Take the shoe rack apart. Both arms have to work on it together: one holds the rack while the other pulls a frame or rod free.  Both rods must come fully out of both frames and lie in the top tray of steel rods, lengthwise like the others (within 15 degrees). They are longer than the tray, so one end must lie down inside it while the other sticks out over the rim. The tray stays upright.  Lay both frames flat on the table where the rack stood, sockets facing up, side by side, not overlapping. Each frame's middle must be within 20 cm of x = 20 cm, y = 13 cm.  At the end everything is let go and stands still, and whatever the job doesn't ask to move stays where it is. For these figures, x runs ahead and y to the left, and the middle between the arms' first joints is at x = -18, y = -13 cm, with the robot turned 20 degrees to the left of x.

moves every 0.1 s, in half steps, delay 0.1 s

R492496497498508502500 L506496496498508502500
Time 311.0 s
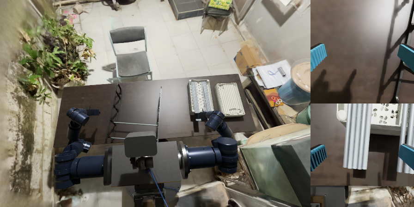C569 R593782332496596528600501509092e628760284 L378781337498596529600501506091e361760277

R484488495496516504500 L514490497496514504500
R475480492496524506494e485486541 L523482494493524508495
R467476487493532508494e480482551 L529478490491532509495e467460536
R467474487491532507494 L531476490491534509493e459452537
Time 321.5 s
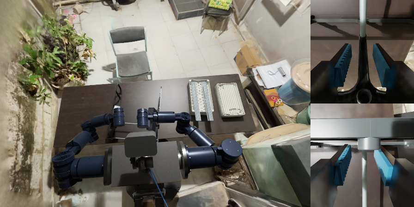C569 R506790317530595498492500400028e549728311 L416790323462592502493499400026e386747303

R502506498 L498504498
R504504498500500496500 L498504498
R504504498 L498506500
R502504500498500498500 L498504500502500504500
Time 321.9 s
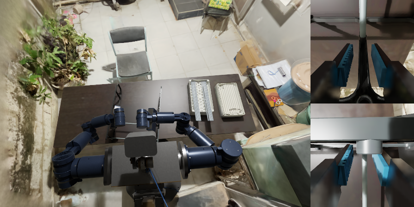C569 R506791316532595498492501400025e548728310 L415791323461592502492499400023e386747302

R502504500498500498500 L498504498
R502504498500500496500 L498504498
R502504498 L498504498
hold
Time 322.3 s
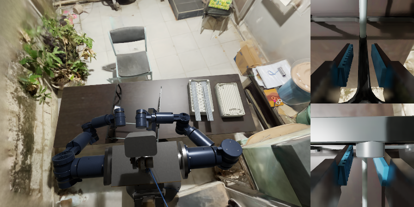C569 R507791316534594498492501400025e547728309 L415792323461592502493499400023e386748302

R502504500500500498500 L498502498
R502504500 L498504500502500504500
R502504500498500498500 L498504500
R502504500498500496500 L498504498
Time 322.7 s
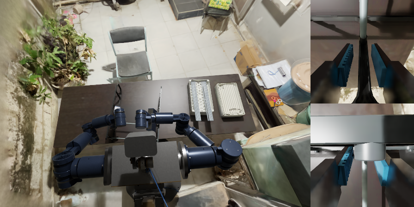C569 R507792316536593497492500400025e547728309 L414792323460591502493499400023e387749301

R502504500 L498504498
hold
R500502498500500500476 L500502500502500502477
R500500500500500500476 L500502500502502502477
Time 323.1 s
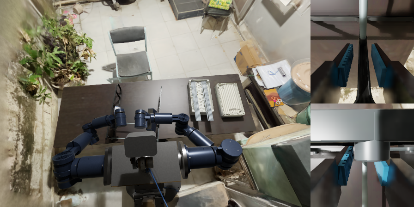C569 R508793316537593497492500400011e546728308 L414793323459591502493499400011e387749301

R500500500500500500490 L500500498502502502490
R500500500500500500490 L500500498502500502490
R500500500500498500490 L500500498502500502490
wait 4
R502502500 L500500500500500500490
R502504500
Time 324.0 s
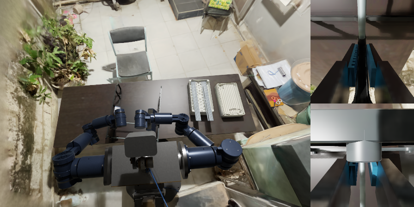C569 R508793316537593497492500400011e546728308 L414793323459591502493499400011e387750300

R504502500500500504490
R506500500502498506490
R506502500
R504502498500500504490
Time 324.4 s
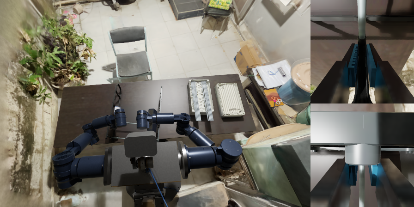C569 R508793316534594499494501400011e549730309 L414793323459591502493500400011e387750300

R506500498500500506490
R506502500
R504502500500498504490
R504500498
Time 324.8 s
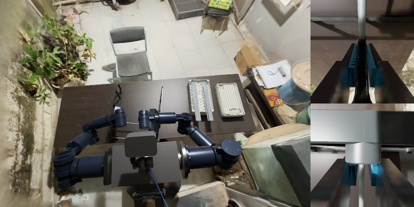C569 R509793316531595499495501400011e551731311 L414793323459591502493500400011e387750300

R504500498500500504490
R502498500
R502494500
R500496500
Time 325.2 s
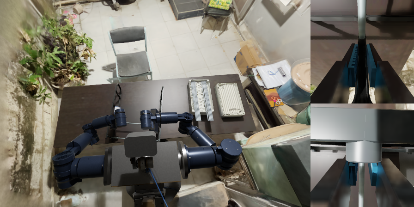C569 R510793316529596499495500400011e554732311 L414793323459591502493499400011e387750300

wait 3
L498498500
L494498500
L490498501
L486498501
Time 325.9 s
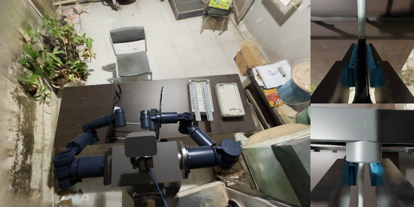C569 R510793316529596499495500400011e554732311 L413793323459591502493499400011e386750300

L480498502
L474500502
L477490514
L482480527
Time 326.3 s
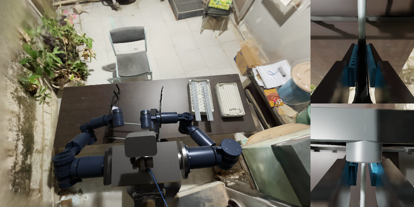C569 R510793316529596499495500400011e554732311 L409793324459591502493499400011e382749301

L481472539
L476468546
L476466548
L476466548
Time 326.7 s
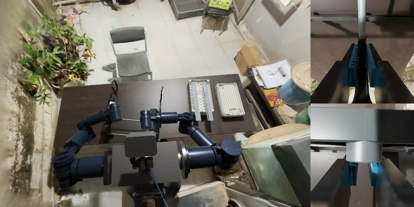C569 R510793316529596499495500400011e554732311 L405787332459591502492499400011e380743304

L476466548
L476466546
L481474537
L486480527
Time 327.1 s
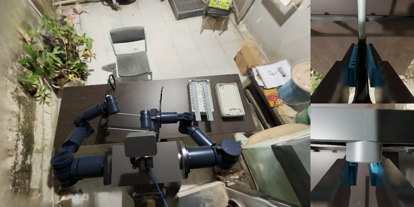C569 R510793316529596499495500400011e554732311 L400780341459591502492499400011e377736308

L493488514
L498496504
hold
hold
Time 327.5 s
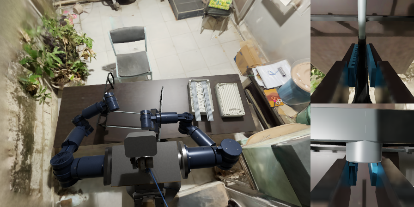C569 R510793316529596499495500400011e554732312 L399779344459591502492499400011e376734310

R496500504502500506490
R491502507501500512490
R487502515500502520490
R482504521502502526490
R482506523502504530490
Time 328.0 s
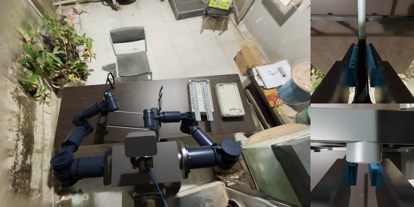C569 R508793318519598499495500400011e559734313 L399779344459591502492499400011e376733310

R482504523502504530490
R484506523502502528490e547540494
R484508523502502528490e545542487
R484512521502502528490
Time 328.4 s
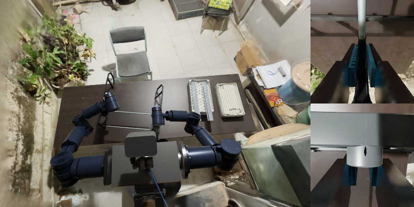C569 R504794323497600500493500400011e570741314 L398779344459591502492499400011e376733310

R486514521502500528490
R487514519502500528490
R487514519502500528490
R487516519502500528490
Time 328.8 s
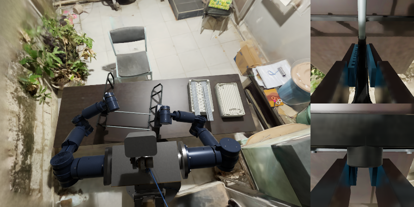C569 R500797327476597502493500400011e581748311 L398779344459591502492499400011e376733310

R487518517502502528490
R489520511502502530490
R489522509502500530490
R489524509502500530490
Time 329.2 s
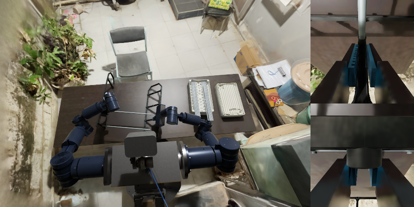C569 R497800330455589503493500400011e592755305 L398779344459591502492499400011e376733310

R489524507502502530490
R492526505502502528490
R492526503502500526490
R494526502500500524490
